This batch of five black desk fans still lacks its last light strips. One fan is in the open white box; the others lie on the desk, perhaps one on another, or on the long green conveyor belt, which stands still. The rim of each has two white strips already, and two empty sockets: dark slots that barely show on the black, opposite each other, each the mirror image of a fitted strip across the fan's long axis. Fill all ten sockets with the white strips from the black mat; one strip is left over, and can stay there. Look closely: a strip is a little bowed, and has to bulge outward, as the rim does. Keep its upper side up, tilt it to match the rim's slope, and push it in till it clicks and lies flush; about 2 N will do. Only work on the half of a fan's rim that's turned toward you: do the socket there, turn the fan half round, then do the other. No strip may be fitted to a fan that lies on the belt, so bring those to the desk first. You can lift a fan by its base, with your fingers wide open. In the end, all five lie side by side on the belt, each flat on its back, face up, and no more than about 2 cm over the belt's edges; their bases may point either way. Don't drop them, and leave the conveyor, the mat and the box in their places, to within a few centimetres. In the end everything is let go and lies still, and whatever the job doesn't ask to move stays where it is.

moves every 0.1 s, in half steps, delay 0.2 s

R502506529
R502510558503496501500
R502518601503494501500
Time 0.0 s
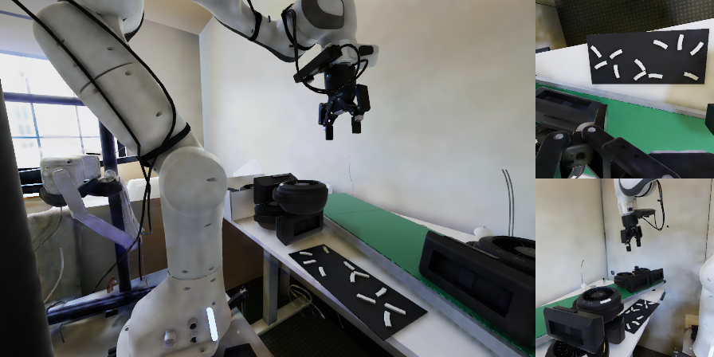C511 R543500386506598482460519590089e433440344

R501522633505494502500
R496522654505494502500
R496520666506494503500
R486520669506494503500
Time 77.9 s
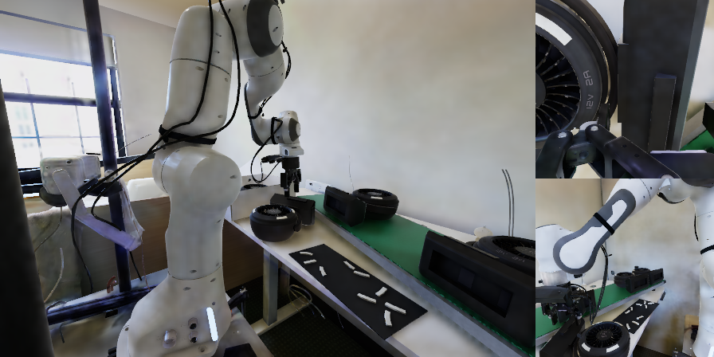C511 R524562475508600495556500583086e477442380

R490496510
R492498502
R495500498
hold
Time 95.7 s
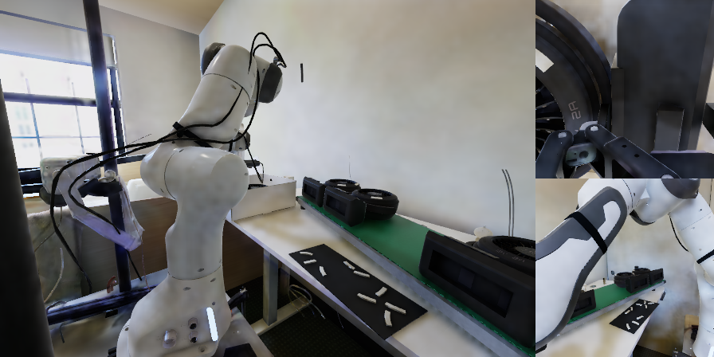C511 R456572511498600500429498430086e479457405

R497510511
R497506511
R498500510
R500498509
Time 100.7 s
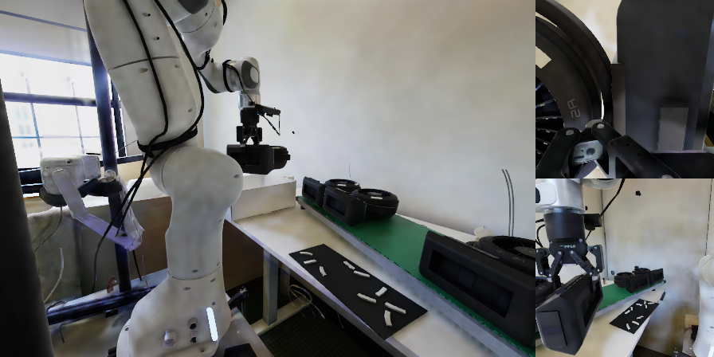C511 R485517462503600498451500413078e442437352

R615498405510466502490
R596508437509470500490
R583518460508476498490
R560540484507482496490
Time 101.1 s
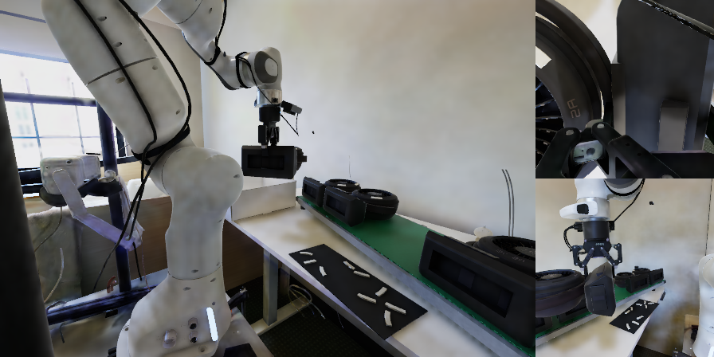C511 R502517444501600500465501407078e438438343

R542558498507486496490
R528578506505490497490
R523590508504494498490
R520596512
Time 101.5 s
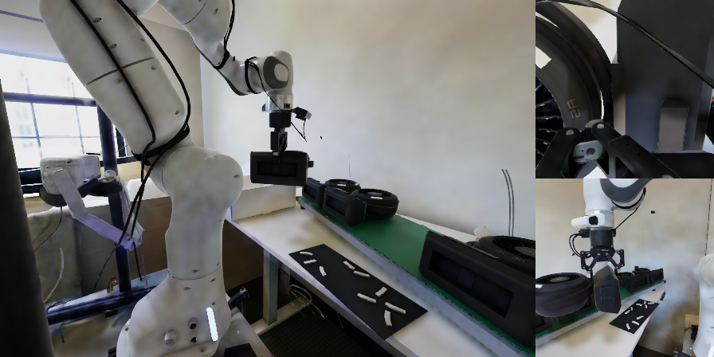C511 R508525440502600501471502404078e439438343

R518598517
R518600520504496498490
R516600521504496498490
R516600521
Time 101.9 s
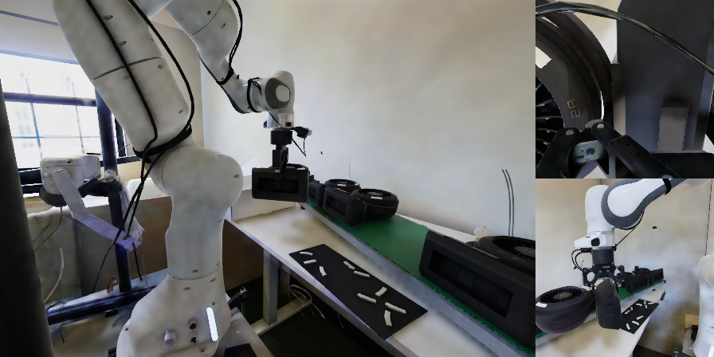C511 R509540440502600501471501404078e443437347

R516600521
R516594517
R515592515
R514578513
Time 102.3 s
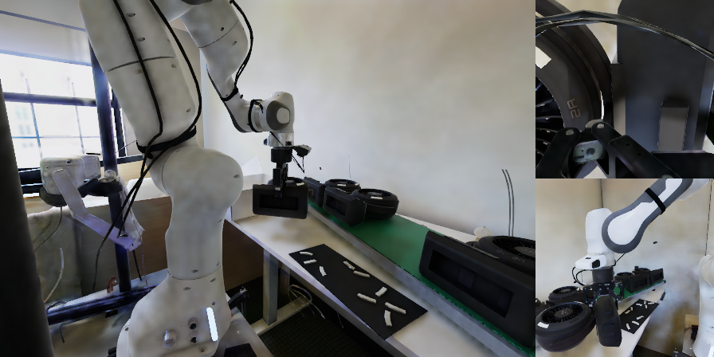C511 R509555441501600501473501404078e449436353

R514568513
R513552511
R512540510
R510528506501502497490
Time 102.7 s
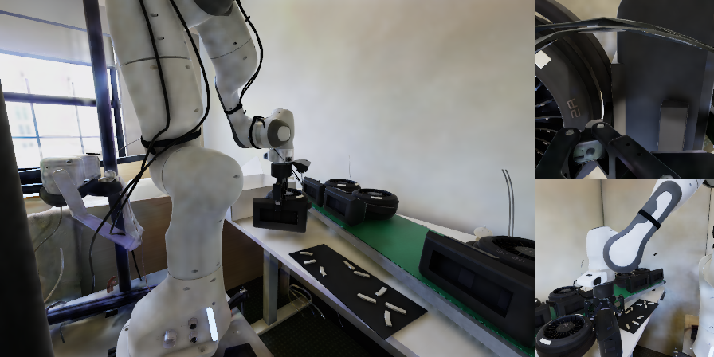C511 R509567442501600501474501404078e455435359

R509520504
R509514504
R511514503504504498490
R509514500
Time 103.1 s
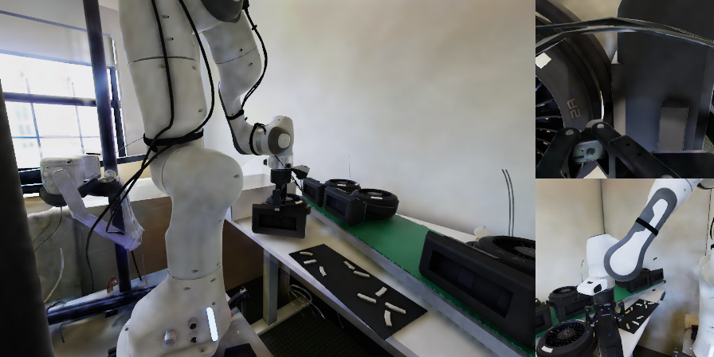C511 R509571441500600499474500403078e458436362

R507514496502504499490
R505514493
R505514493
R507508496
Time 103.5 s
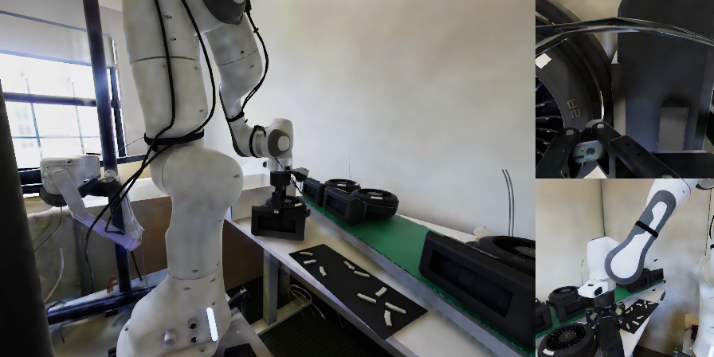C511 R508573440500600499474498403078e459436363

R509504500
R510502502
R510502502
R510502502
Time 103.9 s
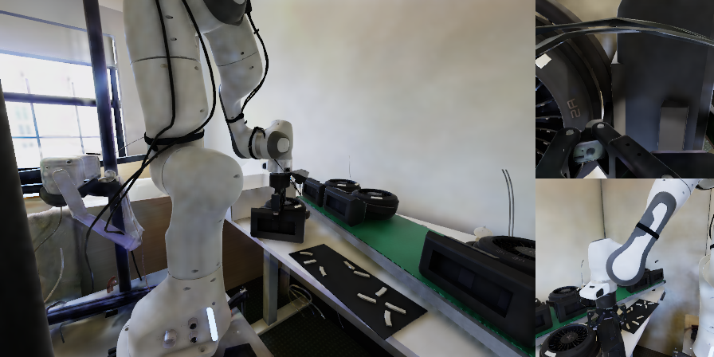C511 R508574440500600499474498403078e459436363

R510502502
R508500502
R505500502
hold
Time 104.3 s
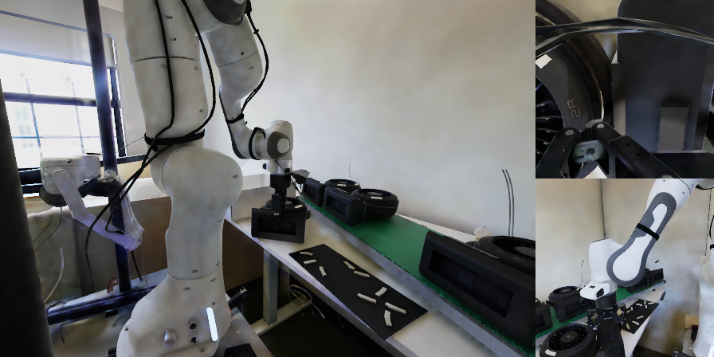C511 R509574440501600500473500404078e459436363

hold
hold
hold
R499500498499500503514
R499500498499500503508
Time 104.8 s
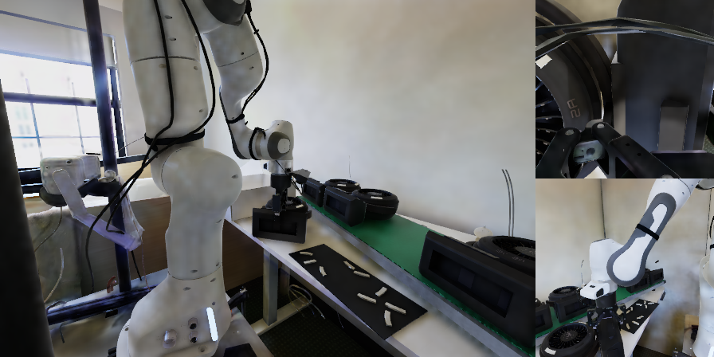C511 R509574440501600500472500404078e459436363

R499488498499500503508
R497478495
R498452492
R499430489
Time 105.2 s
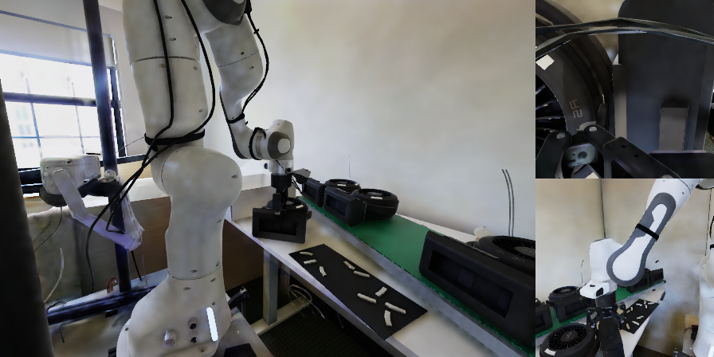C511 R510573440501600501471502404086e458436362

R517412473496500505500
R535404459
R563418432497504504460
R585438414498506505460
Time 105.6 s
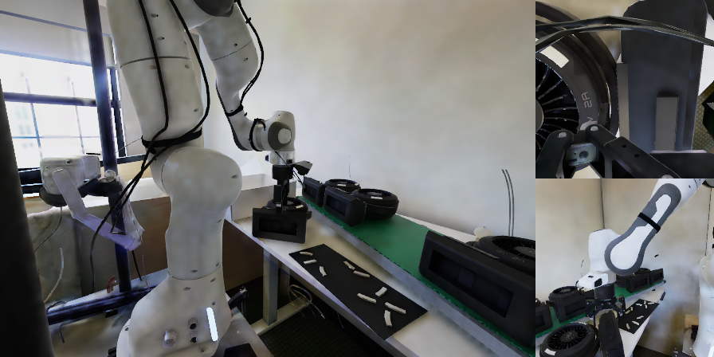C511 R513563439502600501470502405086e453435357

R604464393497510506460
R611484382495510507460
R614502373492510506460
R610512371492508506470
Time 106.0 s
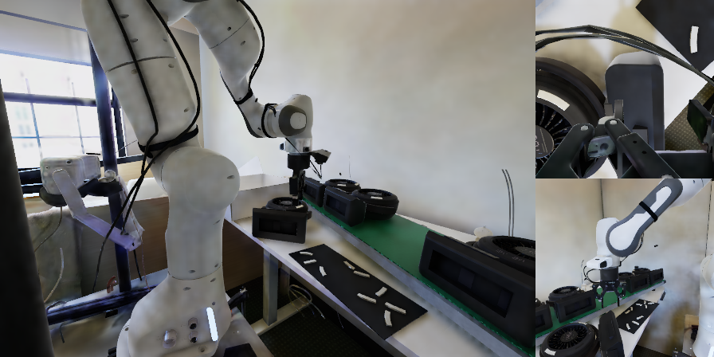C511 R528555426502600503463504407052e450436352

R602530373492508506481
R599548375492506506490
R593570378494506506500
R591588377494506506500
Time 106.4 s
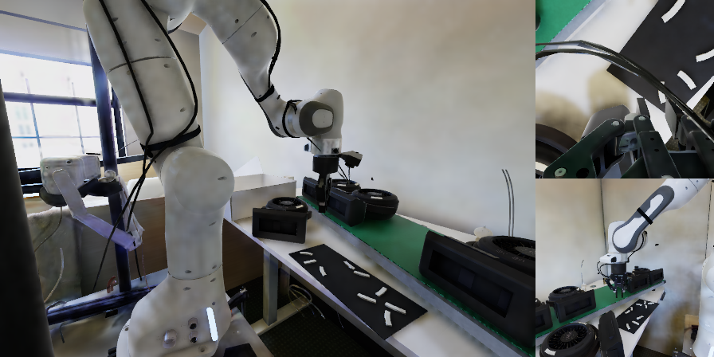C511 R545556407502600502455503411022e454435352

R579602385494506506500
R571608392495504507500
R552608415495502507500
R540606435494500506500
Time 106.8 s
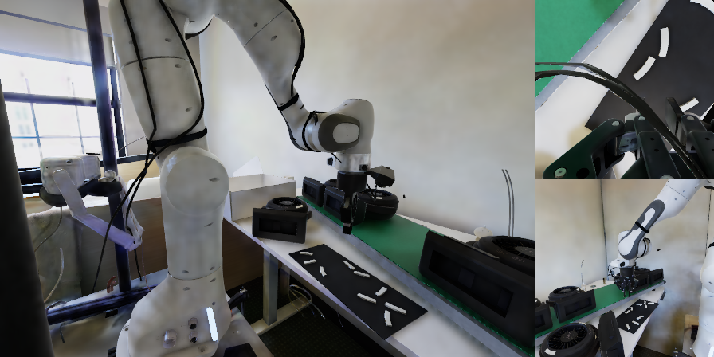C511 R557567389503600503449504414022e464435354

R526594464494498506500
R514584484495496507500
R508566494497494506500
R506550494497494506500
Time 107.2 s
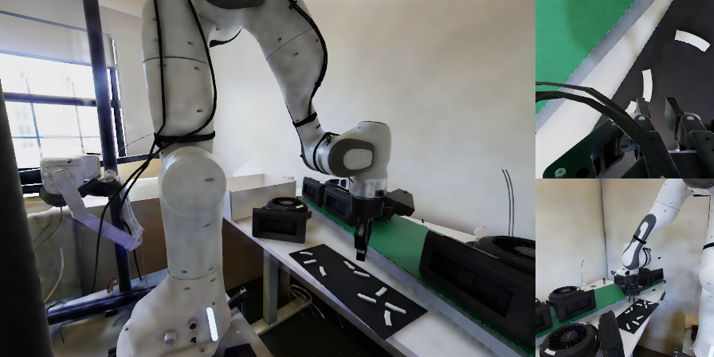C511 R562580382503600501447502415022e476437358

R503534496498494505500
R503522496498494505500
R501516497498496505500
R501514497498496505500
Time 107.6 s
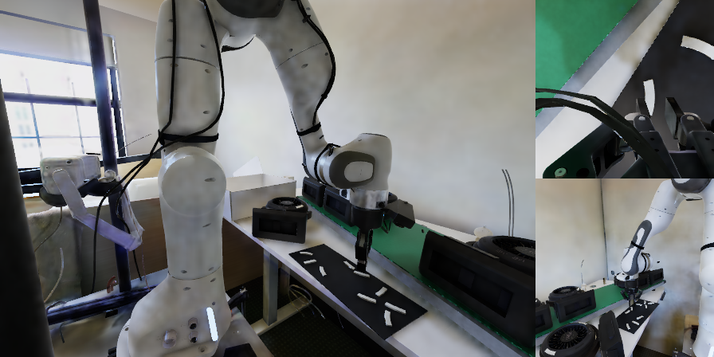C511 R562585381502600500447501415022e481439360

R499514498498496505500
R499514498498496505500
R498512496498496505500
R499510498
R497504499
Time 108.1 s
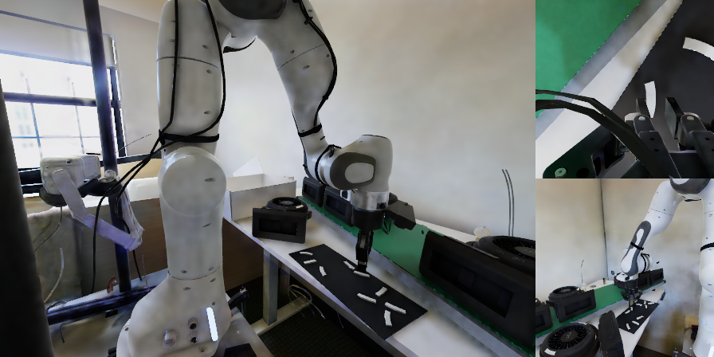C511 R563586381501600500448501414022e482439361

hold
R496498502
R496496502
R496496502
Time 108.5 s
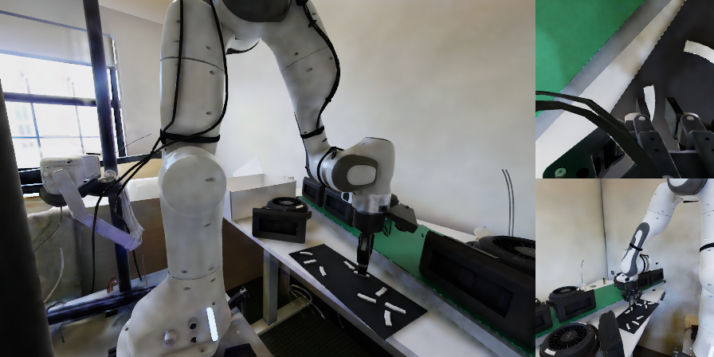C511 R563587381500600500449500414022e484439361

R498496501
hold
hold
hold
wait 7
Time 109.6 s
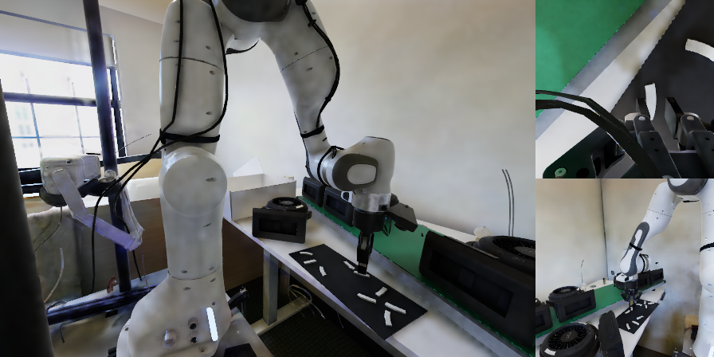C511 R563586381500600500449500414022e483439361

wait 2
R497506499
R496510500
R496514500
R496518500
R498520501
R498522501
R501524502
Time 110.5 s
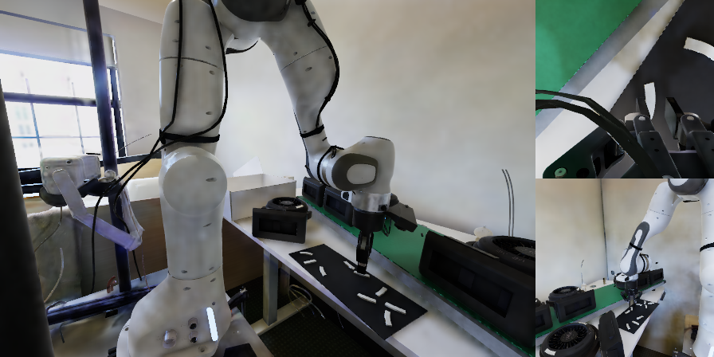C511 R562587381499600500449499414022e483439361

R501524502
R504522503
R506518503
R506516503
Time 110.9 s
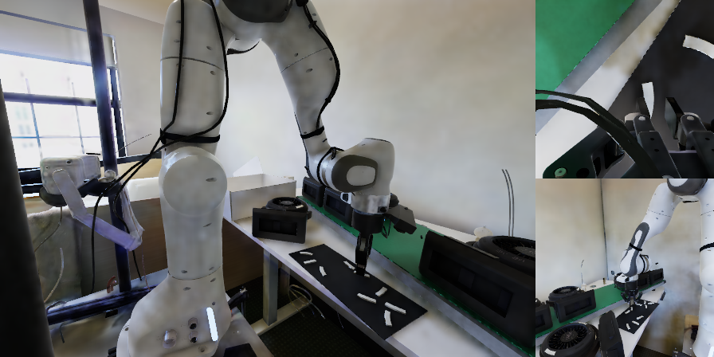C511 R561588381498600500448499414022e484440361

R506516503
R506516503
R504514503
R501510502
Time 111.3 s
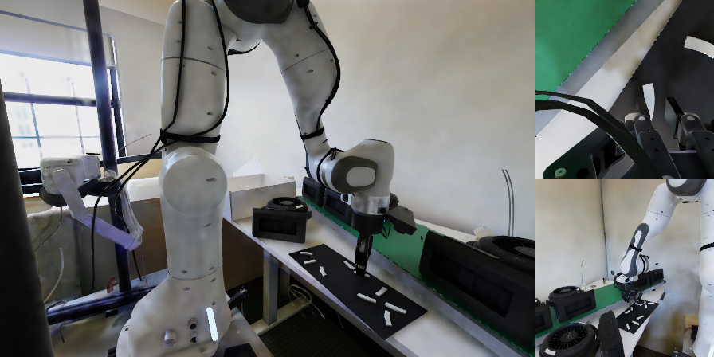C511 R562589381499600500448499414022e485440362

R501506502
hold
hold
hold
